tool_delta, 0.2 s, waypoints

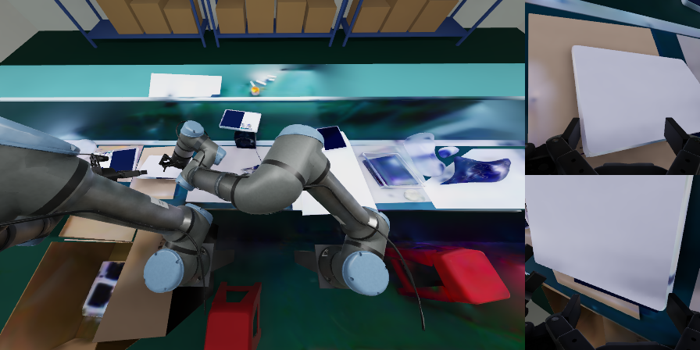R -452 705 337, -58 77 -27, 81 57 -11, 88. L -626 710 350, 42 75 52, 90 -39 -17, 88. Camera 771, -1 91 42, 100 1 0

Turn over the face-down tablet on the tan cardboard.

R501478471503489507500 L522511485500500500500
